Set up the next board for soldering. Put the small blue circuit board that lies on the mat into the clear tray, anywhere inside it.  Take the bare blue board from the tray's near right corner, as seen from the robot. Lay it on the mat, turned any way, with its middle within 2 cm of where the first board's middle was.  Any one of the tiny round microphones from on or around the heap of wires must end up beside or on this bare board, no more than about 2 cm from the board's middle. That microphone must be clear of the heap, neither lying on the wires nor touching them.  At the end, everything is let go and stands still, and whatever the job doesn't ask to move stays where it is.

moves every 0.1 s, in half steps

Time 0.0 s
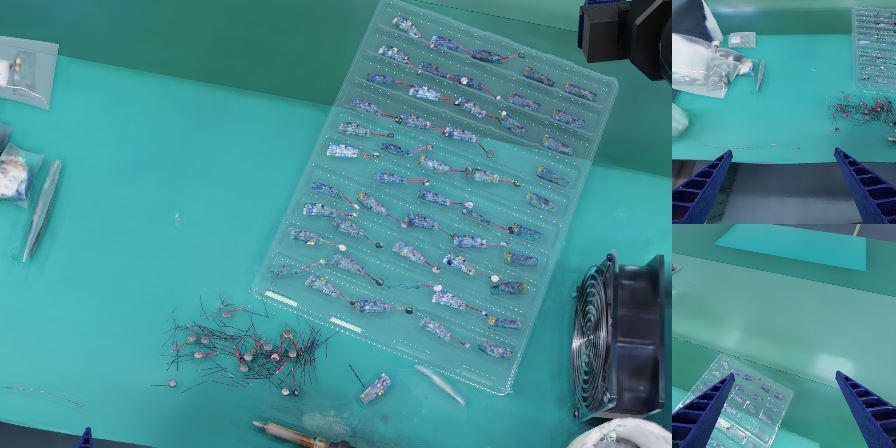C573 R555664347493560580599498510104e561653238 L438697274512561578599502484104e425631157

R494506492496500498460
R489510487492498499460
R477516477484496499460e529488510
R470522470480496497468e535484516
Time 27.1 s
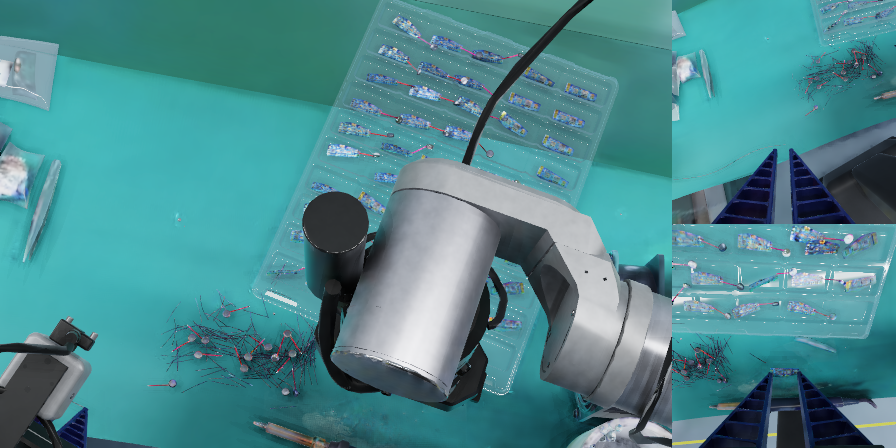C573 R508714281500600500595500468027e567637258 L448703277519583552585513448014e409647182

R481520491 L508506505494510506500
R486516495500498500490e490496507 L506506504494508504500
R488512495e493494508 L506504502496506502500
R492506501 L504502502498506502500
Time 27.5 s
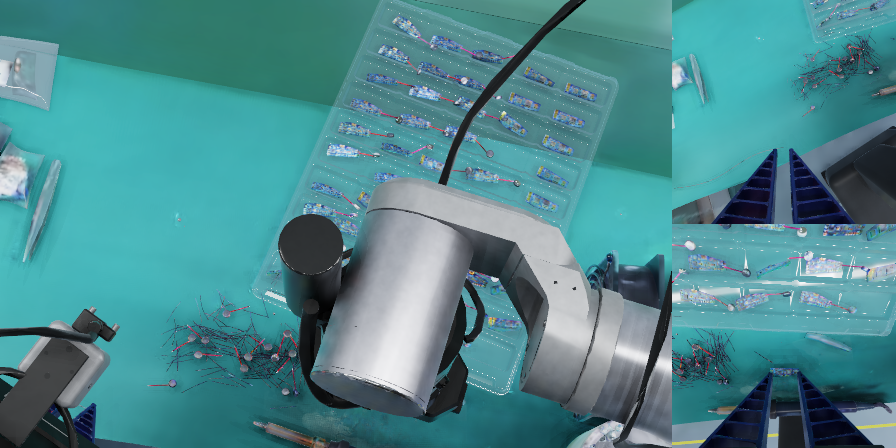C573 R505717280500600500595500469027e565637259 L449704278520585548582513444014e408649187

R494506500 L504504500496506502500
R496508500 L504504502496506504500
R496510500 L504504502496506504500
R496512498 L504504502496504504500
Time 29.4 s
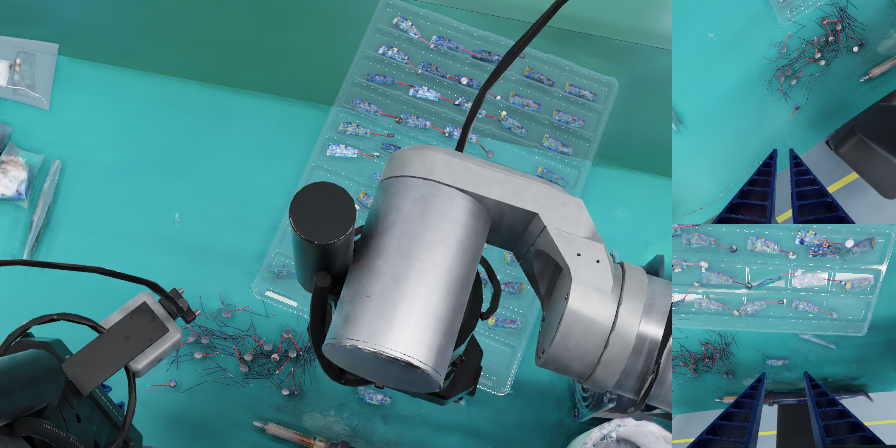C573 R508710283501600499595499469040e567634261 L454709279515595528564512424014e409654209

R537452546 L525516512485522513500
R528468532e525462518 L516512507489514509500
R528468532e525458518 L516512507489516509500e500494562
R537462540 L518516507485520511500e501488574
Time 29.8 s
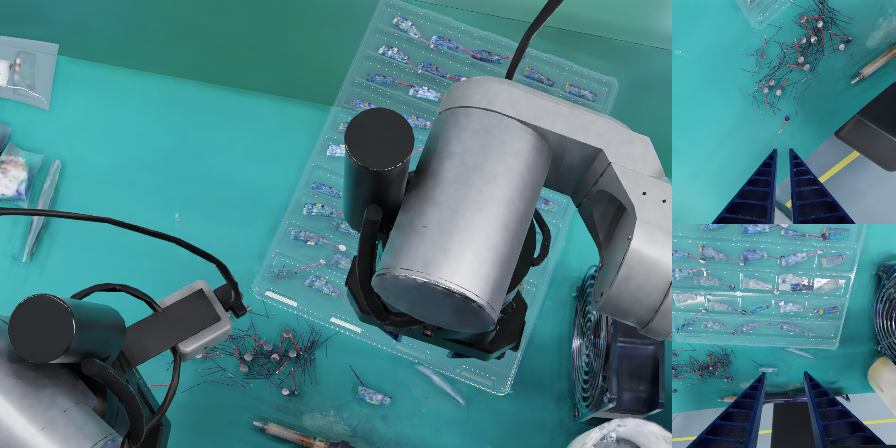C573 R515702289501600499595499469040e572627264 L458712280511598516553508415014e411655222

R528470534 L513510509491514509500
R528470534 L512510507491514509500
R532466534 L516514503487518511500
R530466536e519462513 L516510507489514509500e508484560
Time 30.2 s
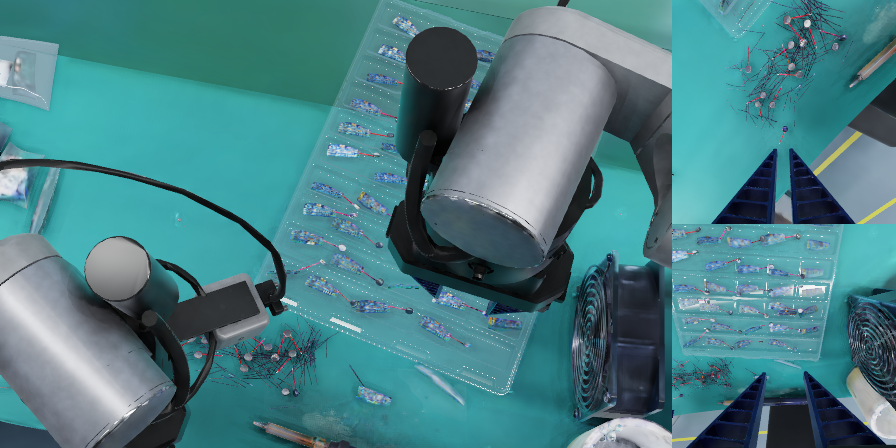C573 R522696296500600499595499469040e576622266 L461714282505600507542504409014e414653233

R522474527e515464511 L512508505492510506500e497480552
R520478525 L504506508494508506500
R517480521 L508506501494508504500
R513482517 L508504501496506502500
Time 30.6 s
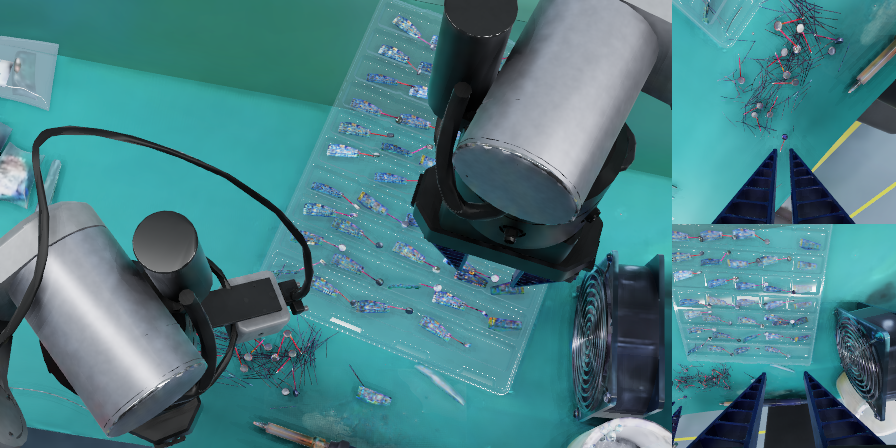C573 R526693300501600500595499469040e578617267 L462716283501600502537502407014e415651241

R509486513 L508502499496504502500e490480529
R507488510 L506502500e484476533
R507488510e506478506 L498502504
R507490512e506476508 L502502500498502500500
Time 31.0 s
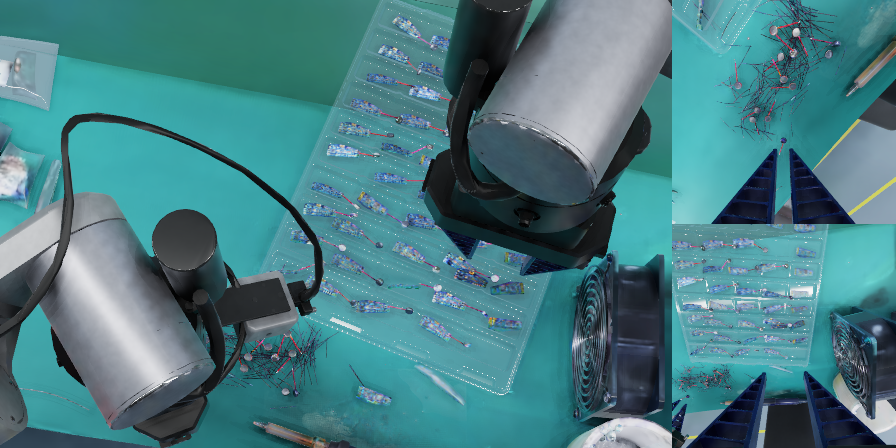C573 R527691302500600500595500469040e579615268 L462716283500600501535501406014e413648245

R509492511 L504502500
R506492508 L504502502498502502500e492480525
R506490508 Le488476529
R504492506 L498500504
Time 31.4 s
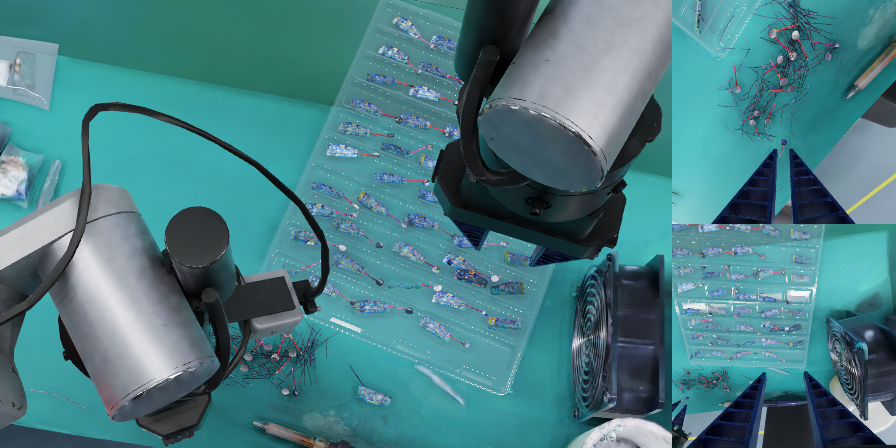C573 R529690303501600500595499469040e579613268 L463716283499600500534500406014e412645249

R500494504
R498496502
R498496502
R498496502
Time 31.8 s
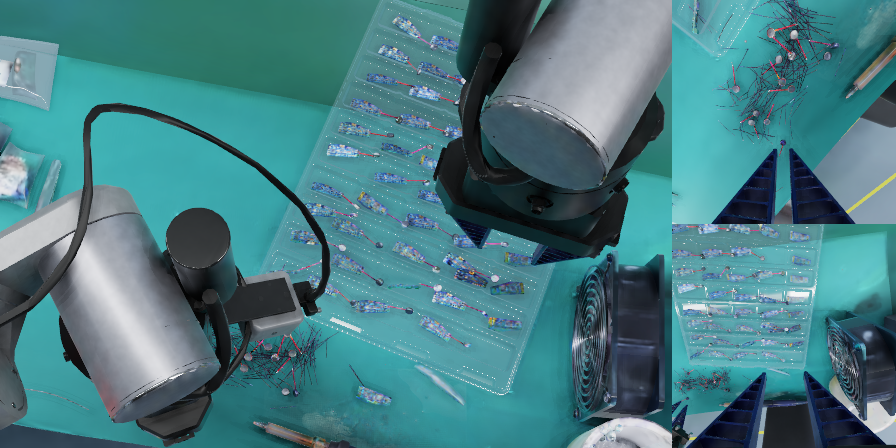C573 R529690303501600500595499469040e579613268 L463716283499600500534500406014e412645249

R498496502
hold
hold
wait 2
L498506500
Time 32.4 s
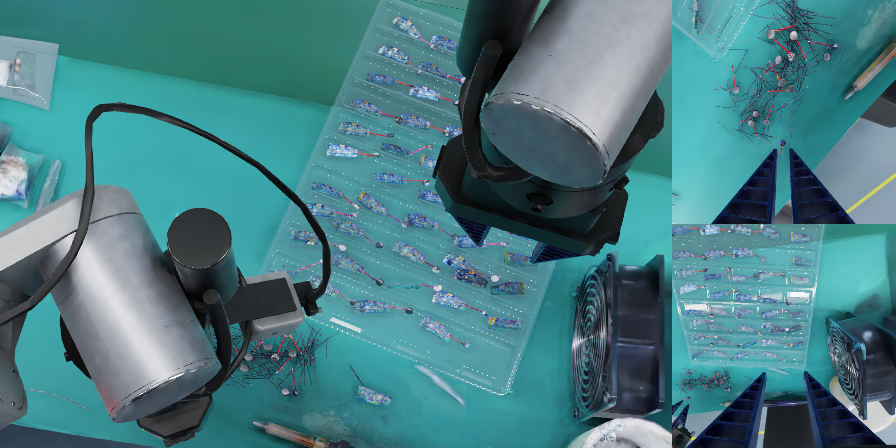C573 R529689303501600500595499469040e579612268 L463717283499600500534500406014e412645249

L496510500
L496512498
L496508498e489486511
L498510498e487482515
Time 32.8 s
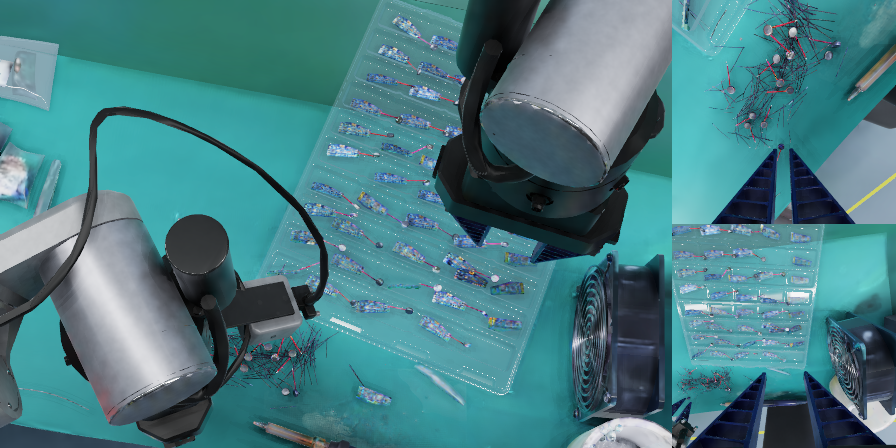C573 R529689303500600500595499469040e579612268 L463719283500600499535500406014e411644249

L498510502
L500512498
L500506500
L500506500
L500506500e496494504
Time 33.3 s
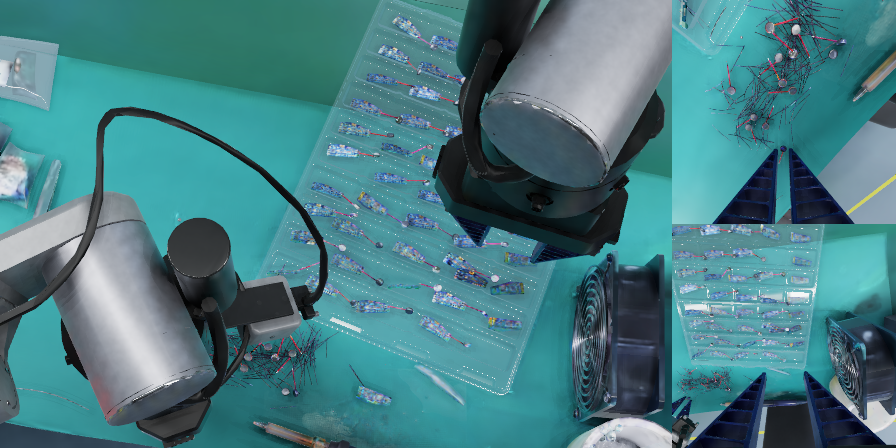C573 R529689303500600500595499469040e579612268 L462719283499600500534500406013e411643251

L500506500e496494504
L500506498
L500506498
L500506498
L500506498
L500506498
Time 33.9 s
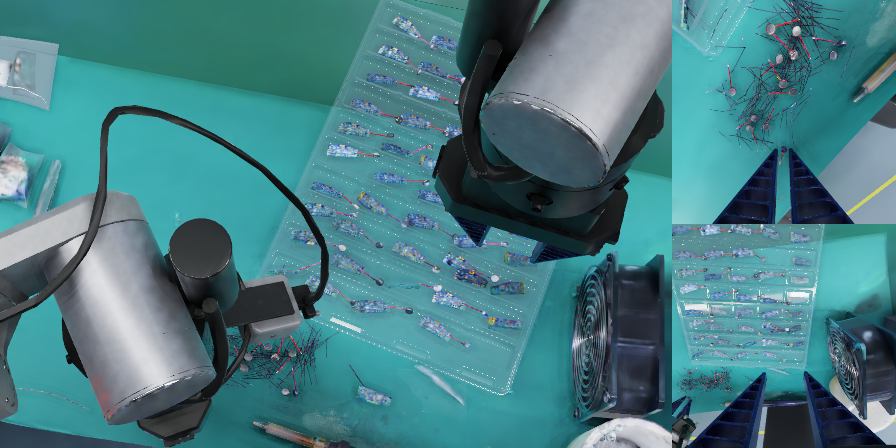C573 R528689303500600500595499469040e579612268 L463719283499600500534500406013e411642251

L500504498500502500487
L500502498500502500487
L500502494
L498502494
L498502494
L500502496
L500502496
L500502496
L500502496
L500502496
L500502496
L500502496
L502494496500502500496
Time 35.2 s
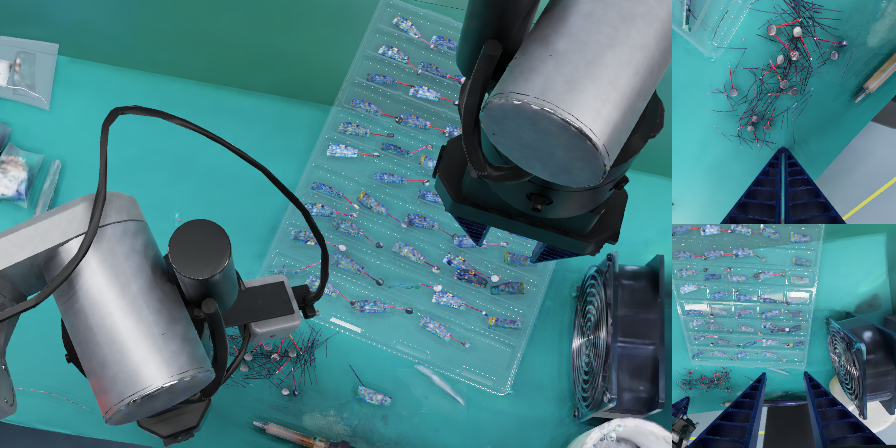C573 R528689303500600500595499469040e579612268 L462719283499600500533500406005e411642252

L504484496500506500496
L518468499500514500496
L532456504500520498496
L558468502502524498496e529478542
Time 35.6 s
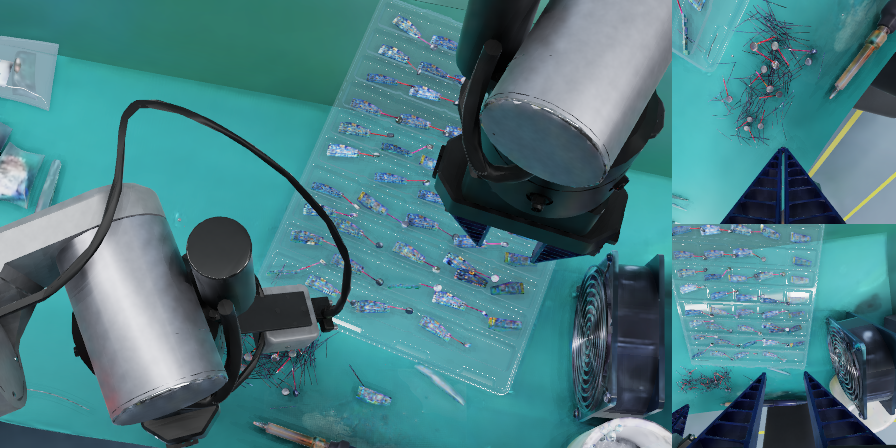C573 R528689303500600500595499469040e579612268 L467714282499600499523499403005e413640255

L572486499502524498496e545482545
L566494498502524500496
L564498498500522500496
L570498498500524500496
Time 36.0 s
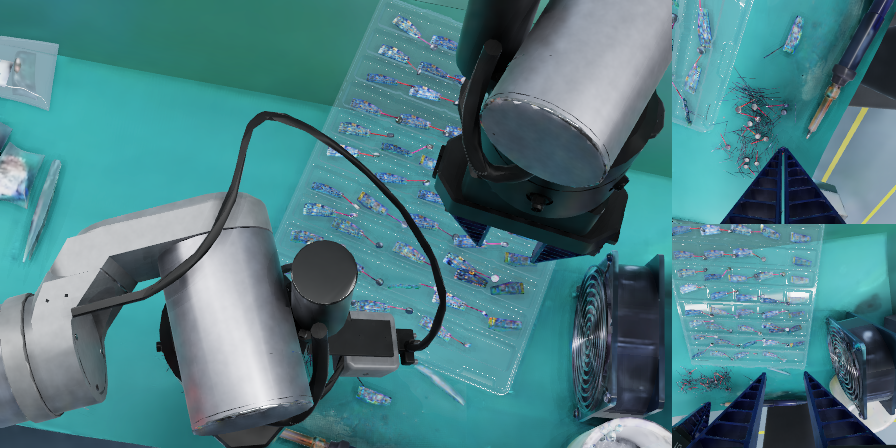C573 R528689303500600500595499469040e579612268 L481713281500600499506499400005e423638261

L572498497502524500496e562486530
L572498497502524500496e560480530
L568498500502524500496
L560498498500520500496
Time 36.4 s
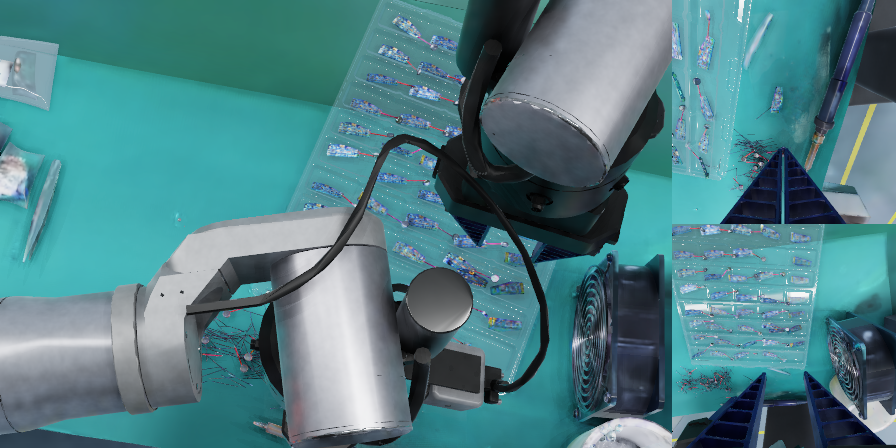C573 R528689303500600500595499469040e579612268 L495713280500600500489499401005e435636266

L540498499500514500496
L530506500502508500496
L528512498500506500496e527486510
L526512500500506500496e525484512
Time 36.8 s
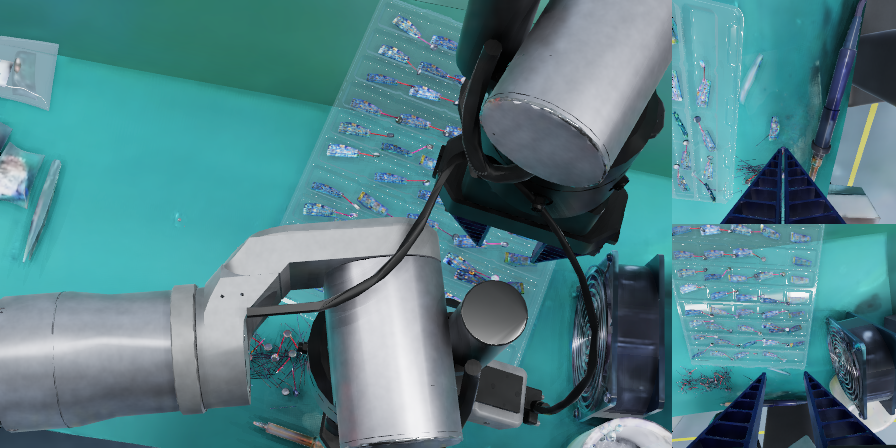C573 R528689303500600500595499469040e579612268 L501715279500600499482499402005e441635267

L518508507
L516508501502504500496
L514504501
L510506501
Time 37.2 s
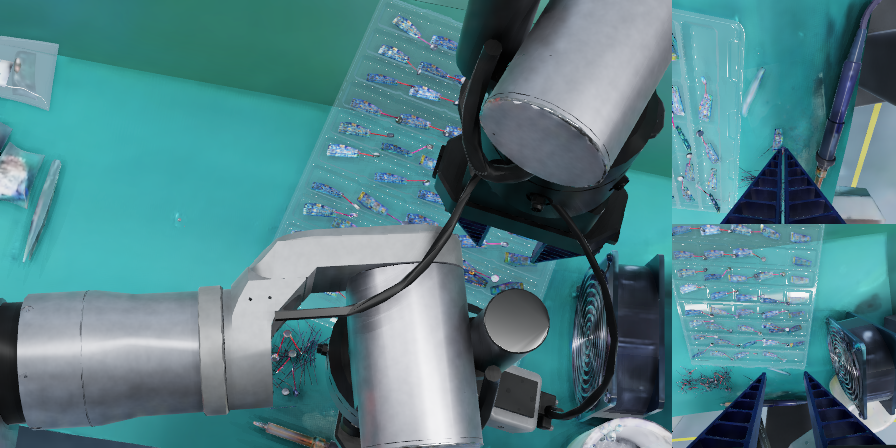C573 R528689303500600500595499469040e579612268 L504716279499600500480500402005e444634267

L508508501
L506508502e506490508
L506510502e506490508
L504506506
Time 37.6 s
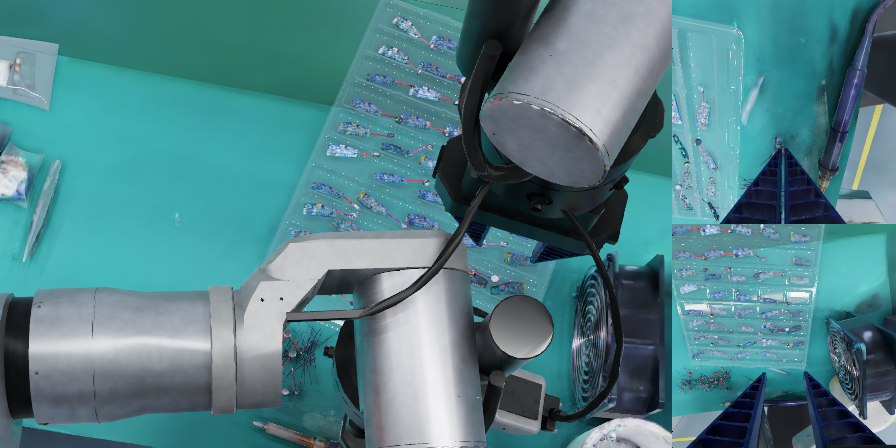C573 R528689303500600500595499469040e579612268 L504718279499600500480500402005e445633268

hold
L504498502
L504498502
L504498502
hold
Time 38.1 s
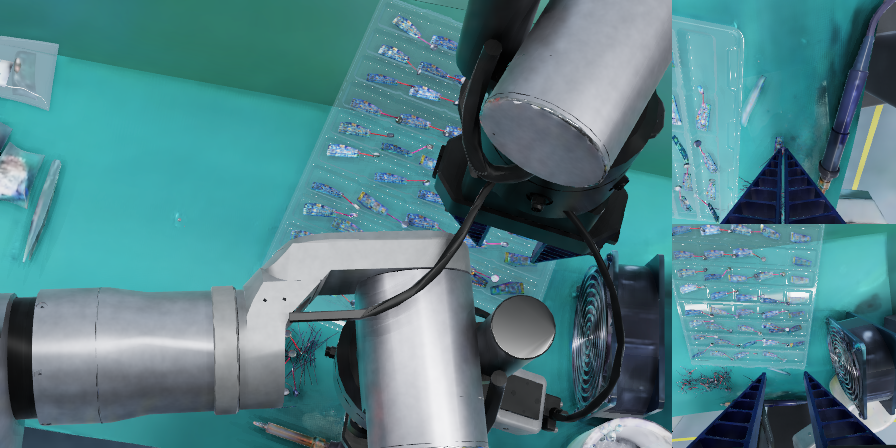C573 R528689303500600500595499469040e579612268 L505719279499600500480500402005e446633268

hold
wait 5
L500500504
L502500506
L502500504
